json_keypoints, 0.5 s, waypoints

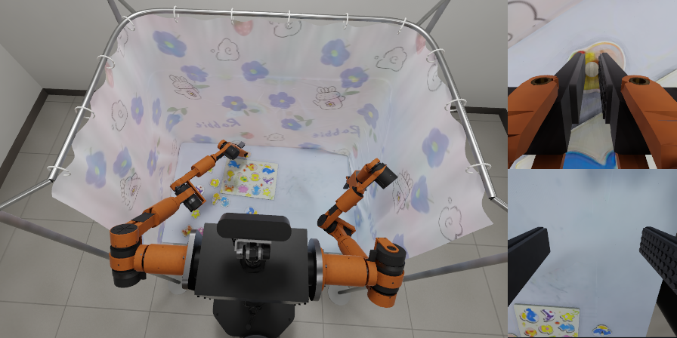R 383 -405 223, 1 1 -100, -100 -1 -1, 72. L 706 99 23, 39 -27 -88, -57 -82 0, 11. Camera -117 -9 1438, 45 3 -89, 6 -100 0
{"right": {"points": [381.9, -406.3, 342.7, 428.9, -404.5, 223.1, 336.8, -405.3, 222.4]}, "left": {"points": [658.9, 132.1, 128.2, 697.1, 86.4, 22.9, 714.8, 112.0, 22.8]}}

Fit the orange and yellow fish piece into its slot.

{"left": {"points": [658.7, 131.8, 137.5, 700.5, 91.1, 32.2, 711.8, 107.6, 32.2]}}
